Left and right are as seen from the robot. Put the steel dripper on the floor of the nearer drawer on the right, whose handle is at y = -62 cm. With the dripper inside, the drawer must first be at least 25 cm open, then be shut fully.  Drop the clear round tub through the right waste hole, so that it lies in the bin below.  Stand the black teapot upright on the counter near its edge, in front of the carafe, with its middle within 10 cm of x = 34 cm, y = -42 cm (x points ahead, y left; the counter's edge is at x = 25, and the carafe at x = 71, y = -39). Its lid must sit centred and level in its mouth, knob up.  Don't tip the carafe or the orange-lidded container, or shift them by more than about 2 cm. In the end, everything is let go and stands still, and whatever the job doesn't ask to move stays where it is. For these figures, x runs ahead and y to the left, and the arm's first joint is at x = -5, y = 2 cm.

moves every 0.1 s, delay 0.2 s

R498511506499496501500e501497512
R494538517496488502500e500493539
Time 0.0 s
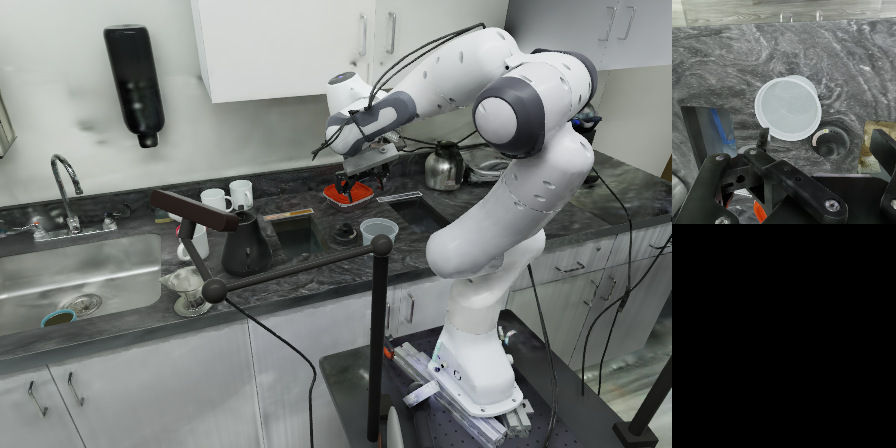C530 R520638522522596518407526473089e575541419

R492566526493479503500e496491564
R494574525492478501500e491492569
R496557518493485500500e489495554
R496532511496491499500
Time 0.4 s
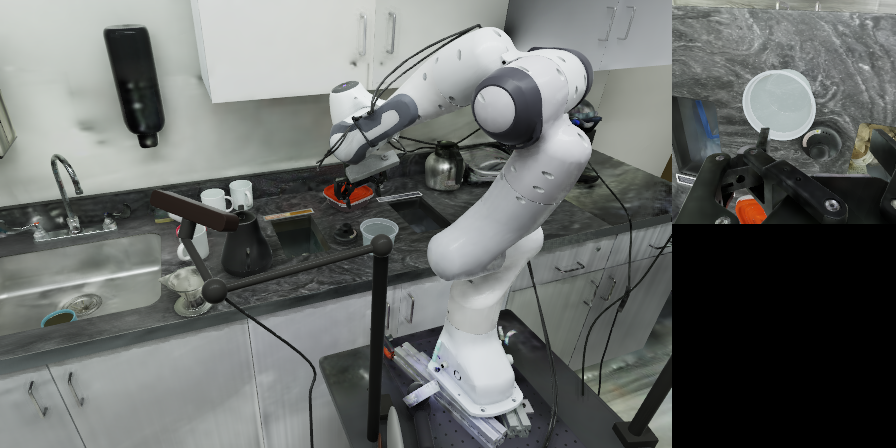C530 R519650526517597517411522459089e575540426

R496509507499494499500
R496496506501496500500
R498492506502497500500
R499493505502497500500
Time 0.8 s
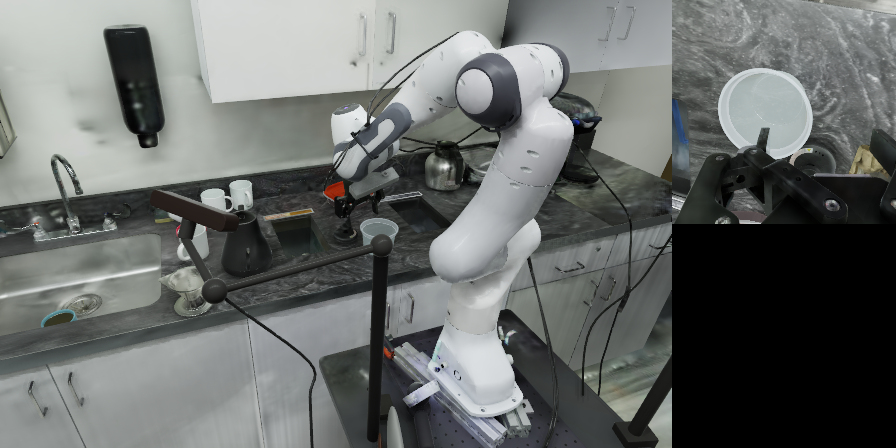C530 R518660528516598513414521453089e572539437

R501495504
R501497502
R501498501
hold
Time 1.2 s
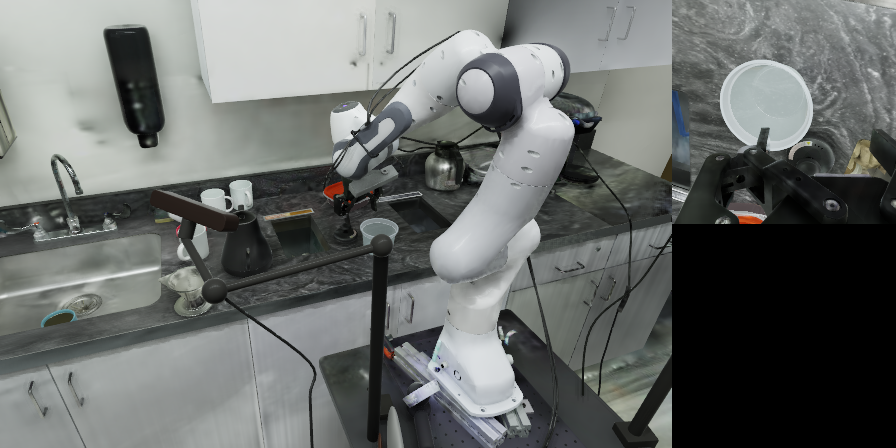C530 R518658529516598515415521452089e572539437

hold
hold
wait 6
R502512500500500500479
R504522501500500500479
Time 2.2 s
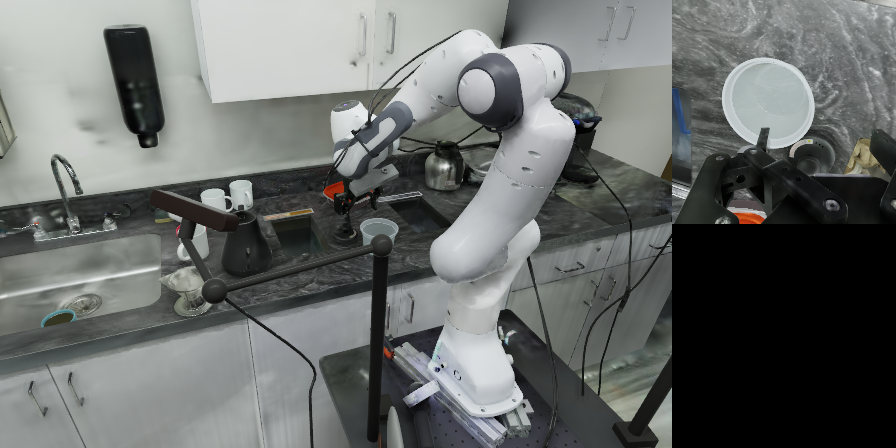C530 R518658529516598515415521451089e573539437

R506532502499501500460
R506536504499501500469
R506535506499502500478
R505531507500502499488
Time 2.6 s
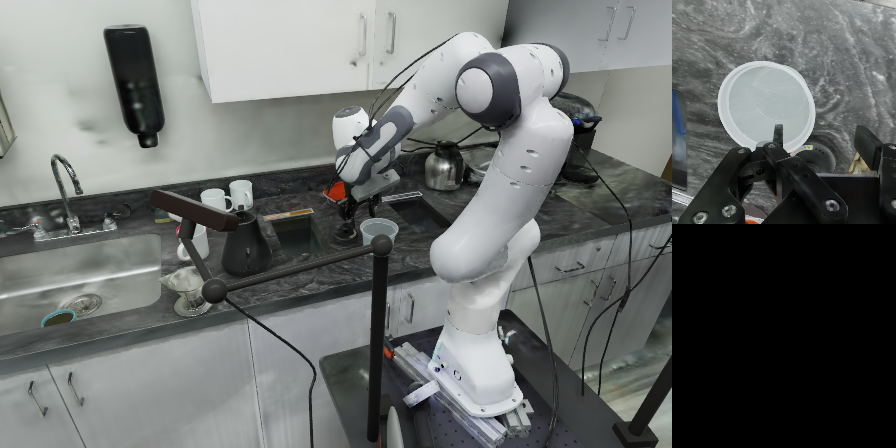C530 R519664529515598515416521450057e572539439

R504525506
R502519505
R501515505500503500500
R501513505500503500500
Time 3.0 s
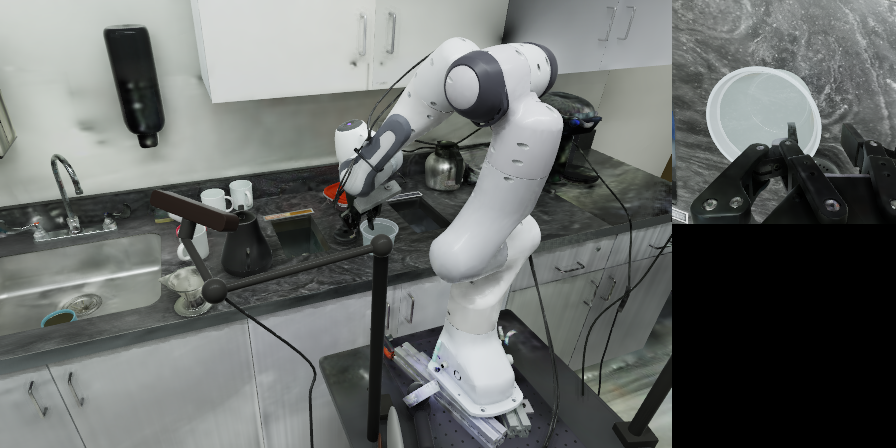C530 R520672530516598515417522449045e569539444

R502513505500503500500
R503514505500503500500
R503514505500503500500
R502512504500503500500
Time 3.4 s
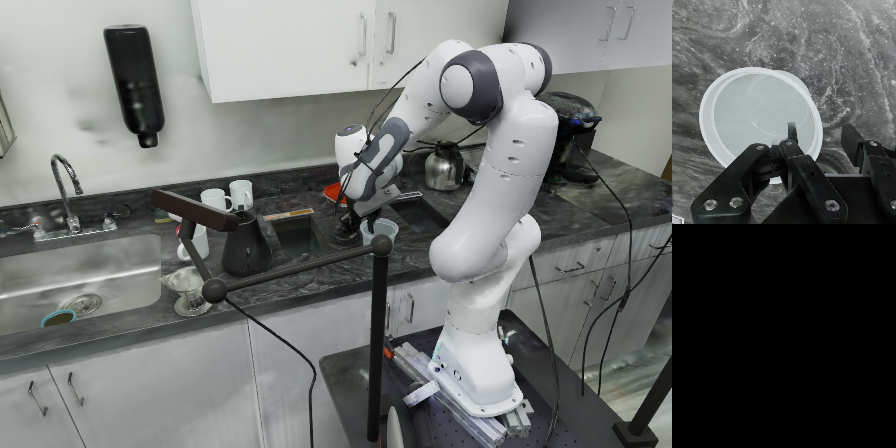C530 R521674530516598515416521449045e568539446

R502509503500503500500
R501506503
R501505503
R501504503
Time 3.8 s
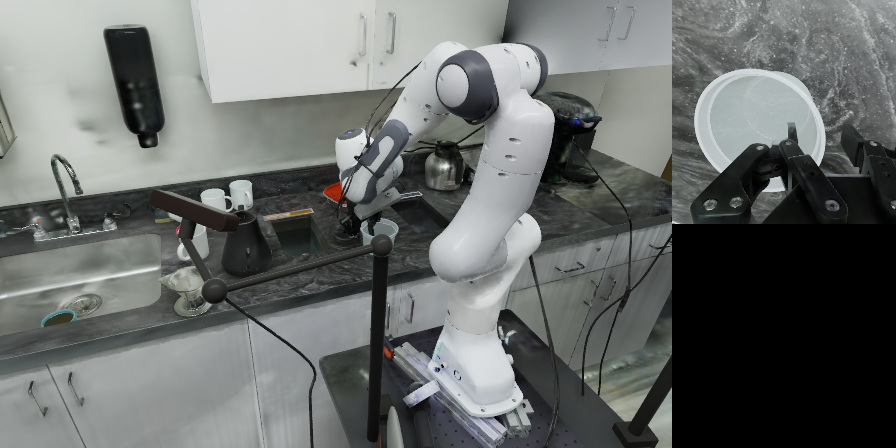C530 R521676531516598515416521449045e567540448

R501504503
R501504503
R500503502
R499501501
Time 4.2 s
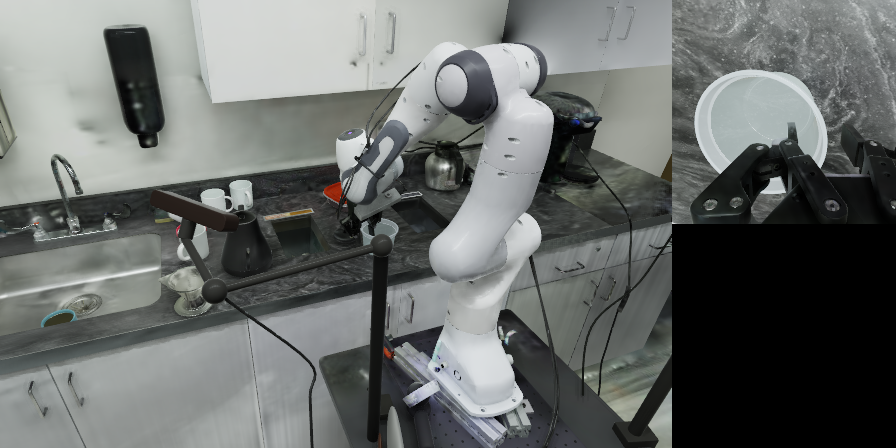C530 R521677531516598515415521451045e567540448

R498500501
R498499501
R498498501
R499499501
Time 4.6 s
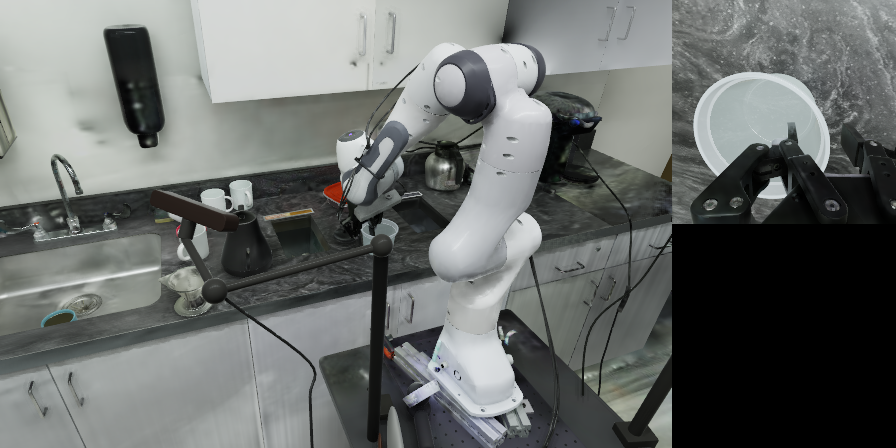C530 R521677531516598514415521452045e566540449

hold
hold
hold
hold
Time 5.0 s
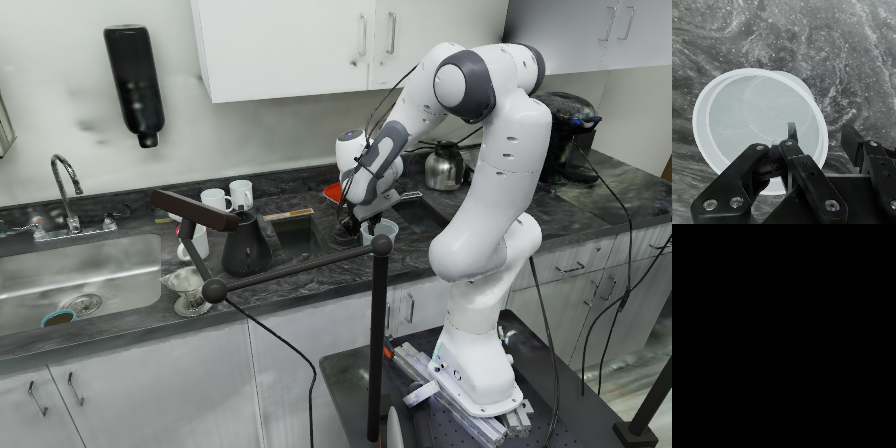C530 R521677532516598515415521452045e566540449

R501500500500500500460
R501499500500500500460
R500499500500500500460
R500499500500500500469
R500499499500500500478
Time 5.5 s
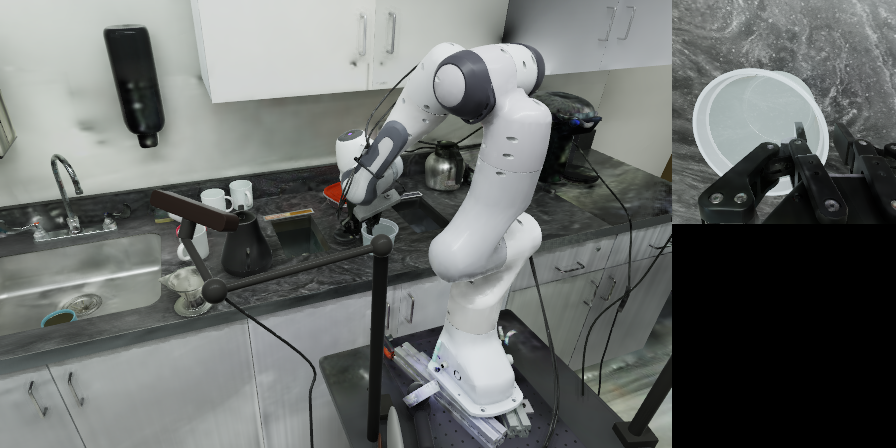C530 R521677532516598515415521452023e566540449

R500500499500500500488
hold
hold
hold
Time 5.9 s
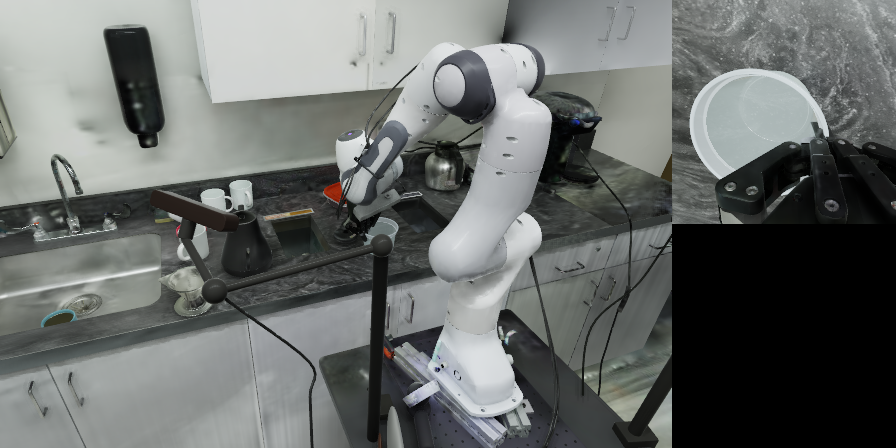C530 R521677532516598515415521452003e566540449

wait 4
R501492499
R501484499
R501477499
R501471499
R500476497
R499483495
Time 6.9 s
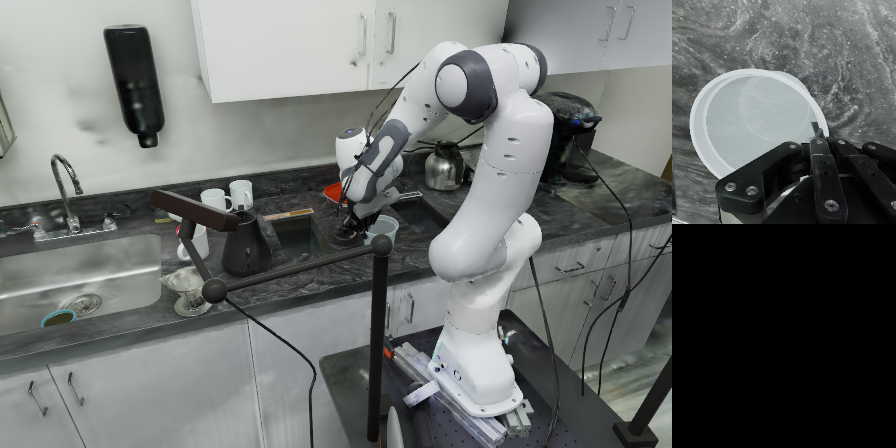C530 R522673533517597516415523453003e568540446

R498491494
R498496493497499501498
R498497495
R499498497
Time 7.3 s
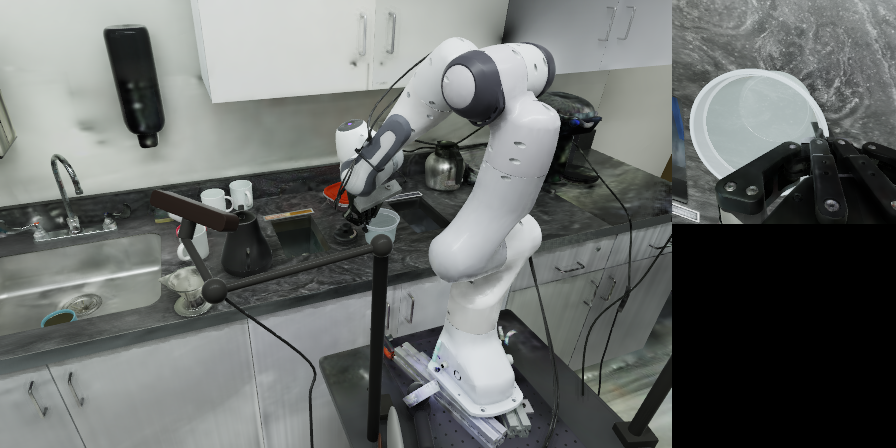C530 R521670532517597515415522452003e569539444

hold
hold
hold
hold
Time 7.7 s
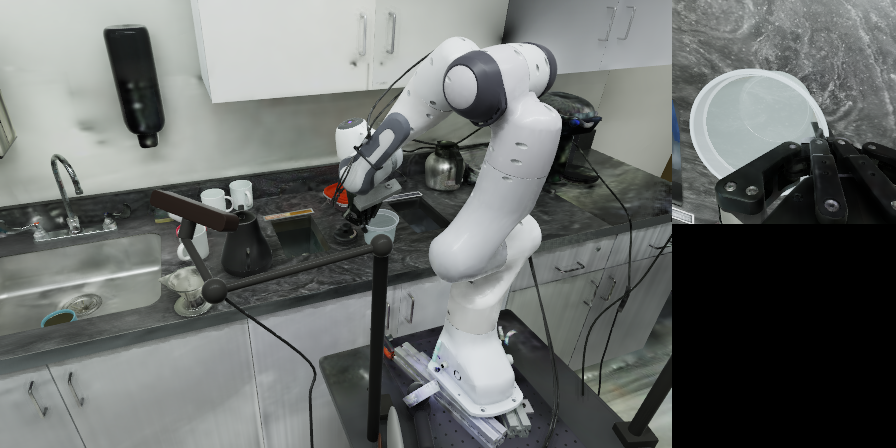C530 R521669531516598514415521452003e569539443

hold
R504500509e499500504
R513500529e495502515
R530500557500498500498e492504530
R551503586e491508549
R573508607499498500498e493513565
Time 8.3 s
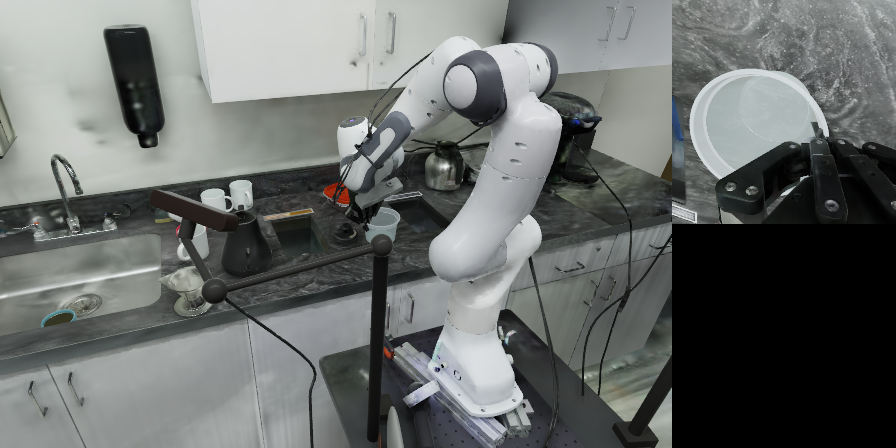C530 R526667539516598515415521451003e569540447

R557512585e493512557
R565517585500498500498e499516562
R569520581501497500498e507519562
R573519577501497501498e514520559
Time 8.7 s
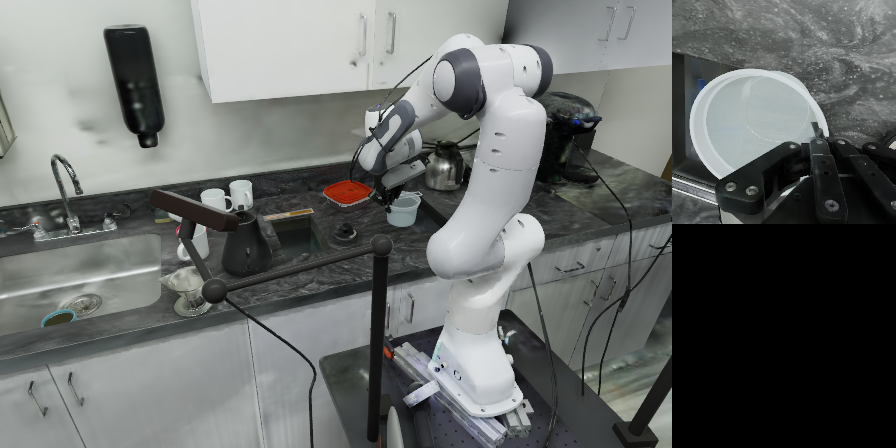C530 R548667563517598514416521450003e570542459

R563517563502497501498e515518549
R535516542e510514535
R508513524
R493509513
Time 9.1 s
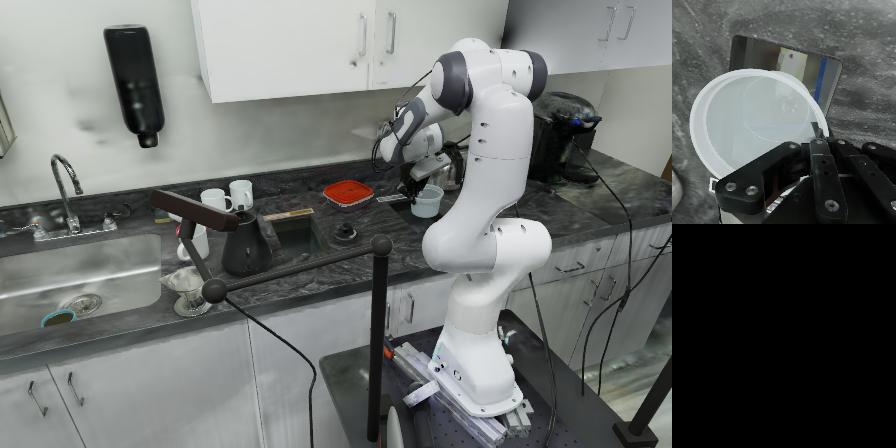C530 R568670578517598514417522449003e572545468

R491506509
R494505508
R498506507
R501506505
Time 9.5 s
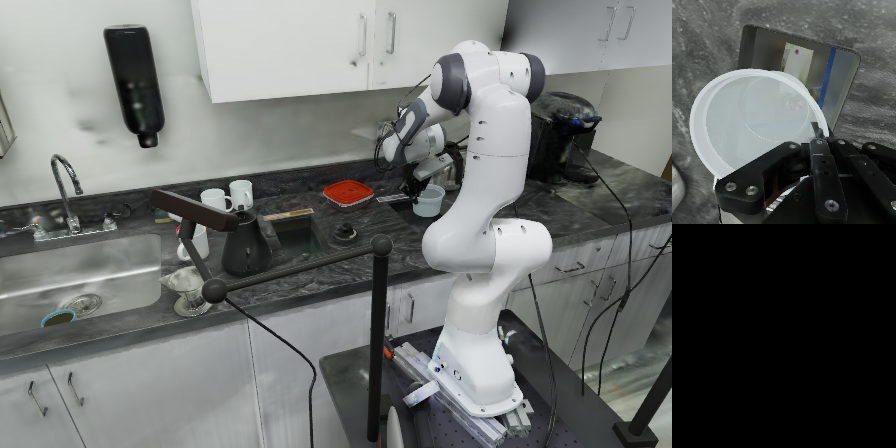C530 R566671580516598515418521447003e572546471

R503504503
R503502502
hold
hold
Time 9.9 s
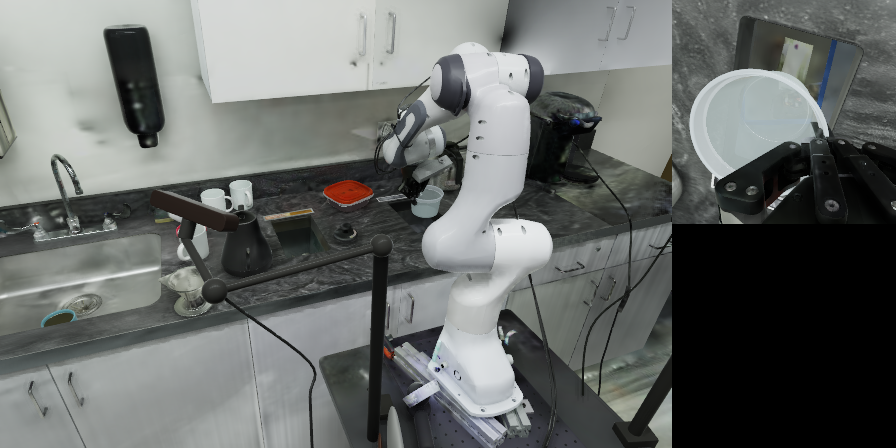C530 R566672581515598515417521448003e573547472

hold
hold
hold
hold
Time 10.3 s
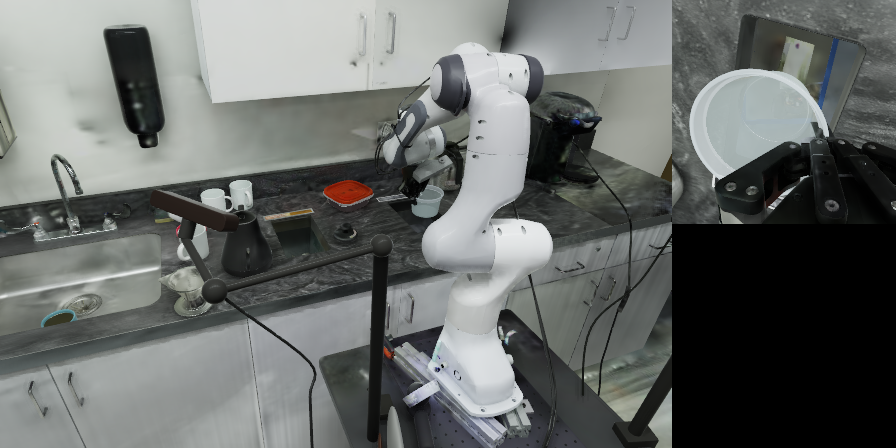C530 R566672582515598516418521447003e573547473

hold
hold
hold
hold
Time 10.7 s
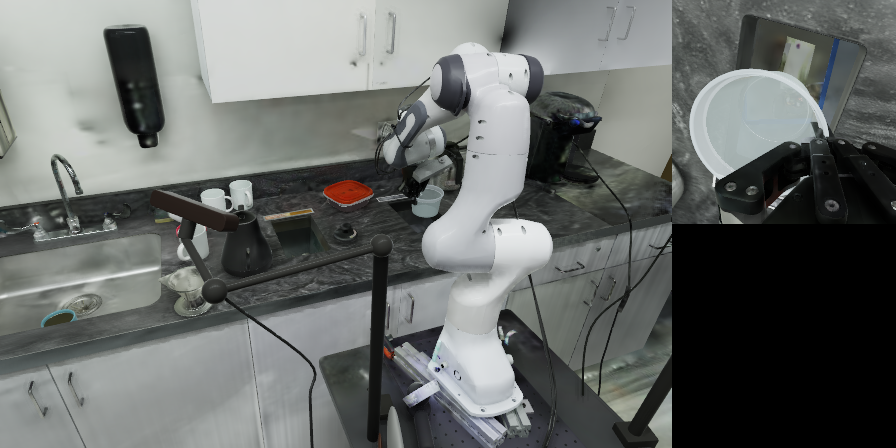C530 R566672582515598516418521448003e573547473

R499503499
R499506500
R499511500
R498515501
R498517502
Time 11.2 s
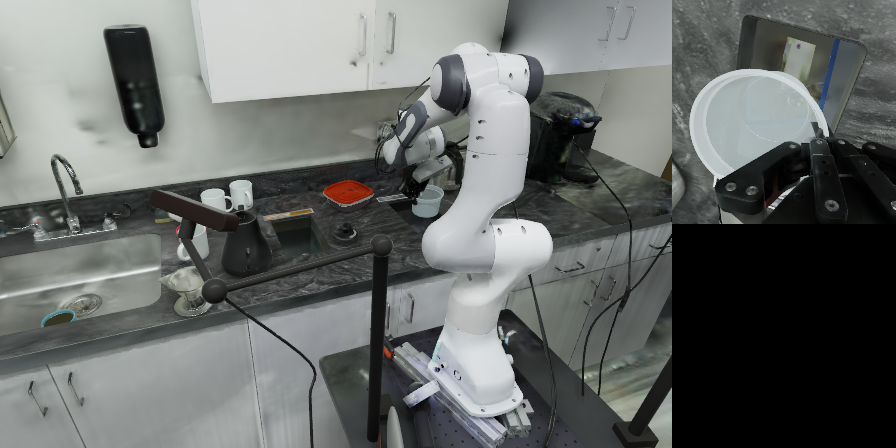C530 R566673582516597516417522448003e573547473

R497517502
R498515503
R498513503
R498512504
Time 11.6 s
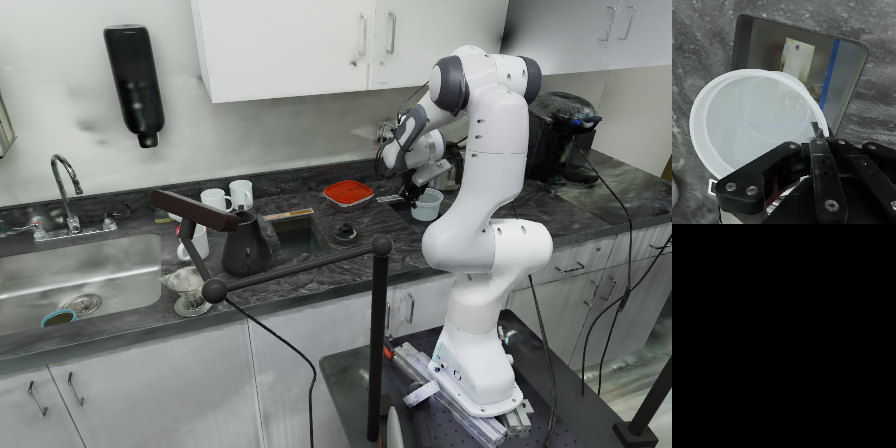C530 R566676582516598515417522448003e573548475

R499511504
R499508504
R499506504
R500504504500500500540
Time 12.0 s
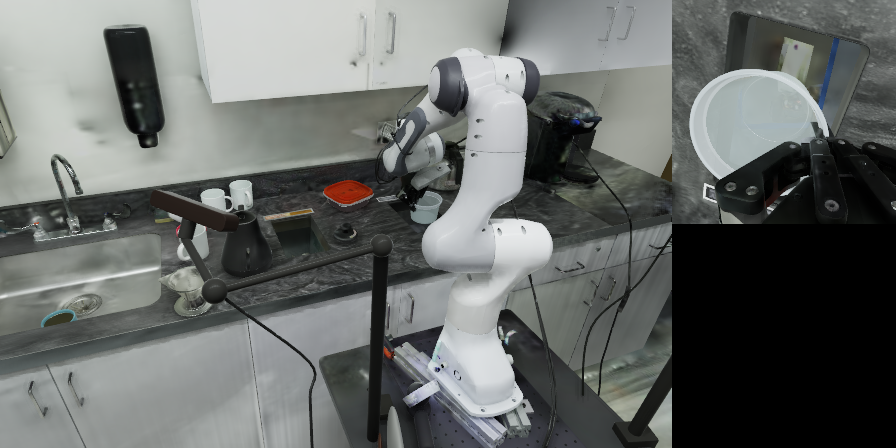C530 R565679582515598515417521448003e573549477

R500503504500500500540
R500503504500500500540
R500503503500500500540
R500502502500500500538
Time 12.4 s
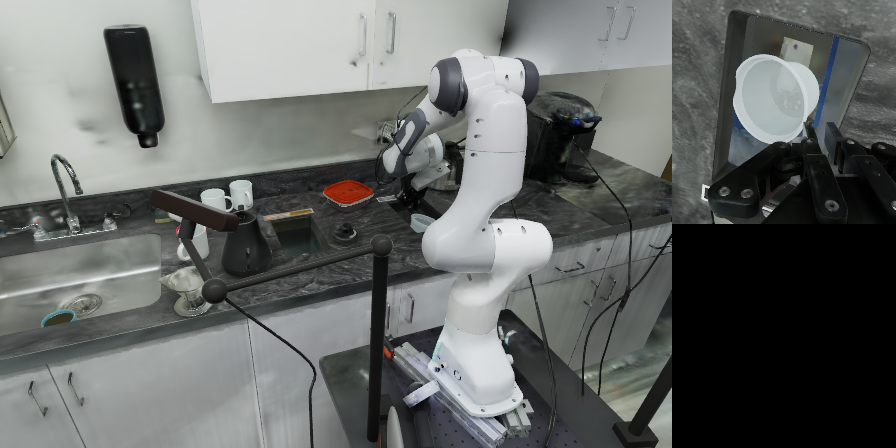C530 R565679582515598515417521448025e573549477

R499501501500500500529
R499500500500500500520
R499500500500500500511
hold
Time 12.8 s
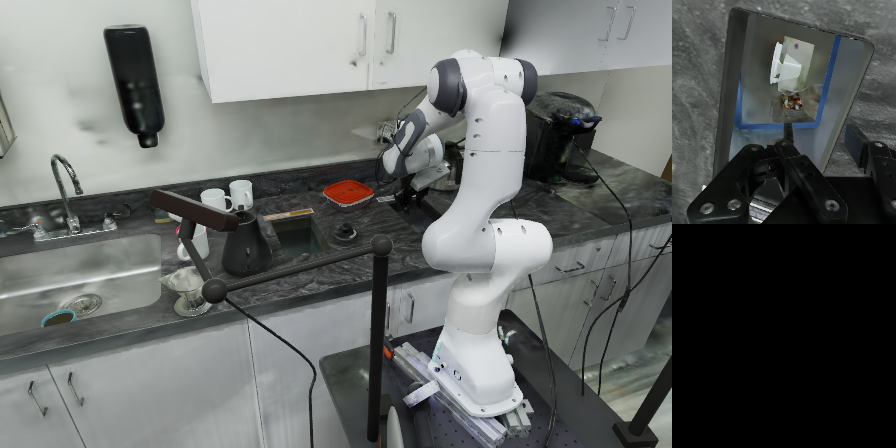C530 R565680583516598515417521448060e573550478

hold
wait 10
R491497497501501501500e497498497
R466491491502503503500e491495490
R433483481503506507500e483490478
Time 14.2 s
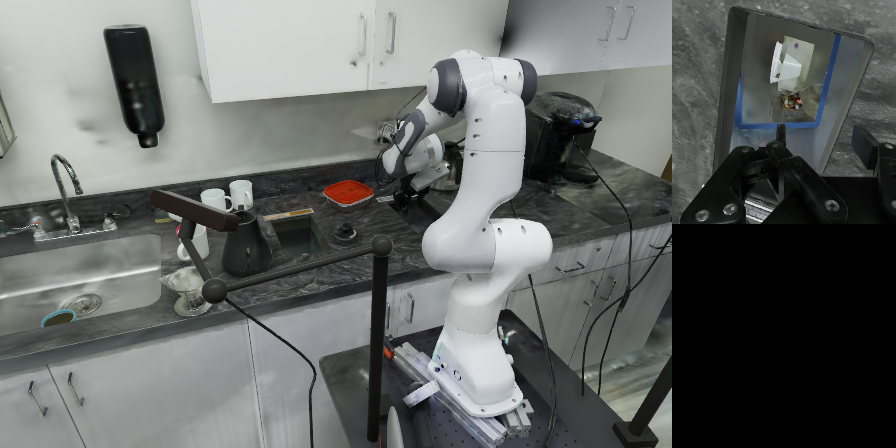C530 R565680583516598515417521448063e571550478

R401474465504510511500e477484465
R381466447504512514500e476479451
R414471452503510511500e485482457
R420470443502510512500e492482452
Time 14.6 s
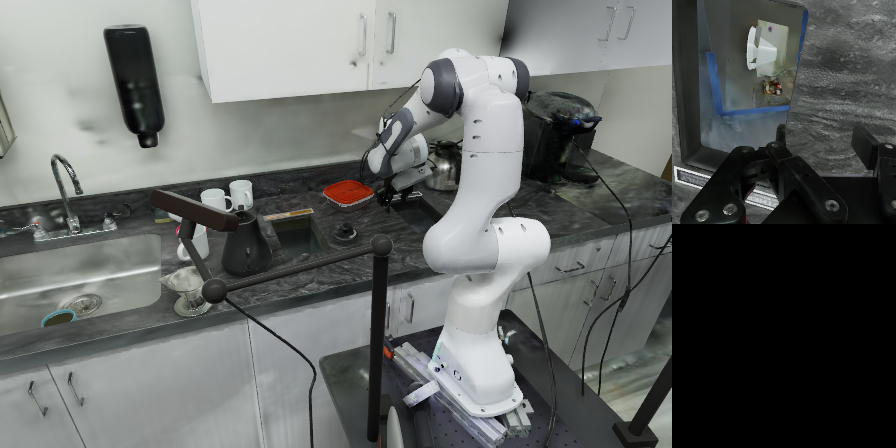C530 R540676578509598518412516455063e567548474

R429472439501511512500e498483453
R433475438500511513500e502485455
R447480446499509511500e504488463
R473487463499506507500e507492474
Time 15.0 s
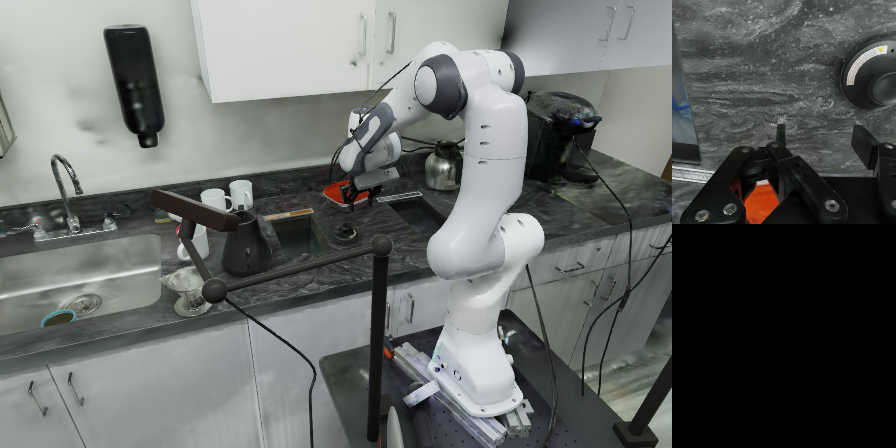C530 R512668563499598520407507464063e562544463

R495493480499504504500
R506497491499503502500
R507498494
R504499494
